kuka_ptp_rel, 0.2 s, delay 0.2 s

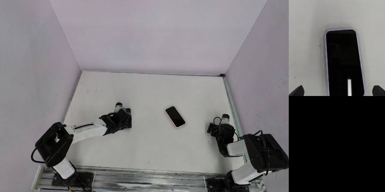R joints 5 95 15 45 18 10, 337 -424 27, 79 -24 -56, 27 96 -4, 95. L joints -43 98 56 -20 -23 -41, 329 182 74, 59 -1 -81, 4 -100 4, 95. Camera -117 17 992, 56 3 -83, 5 -100 0

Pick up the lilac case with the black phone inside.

L: PTP_REL {A1 -0.35, A2 2.25, A3 3.11, A4 -3.44, A5 0.56, A6 -1.86}
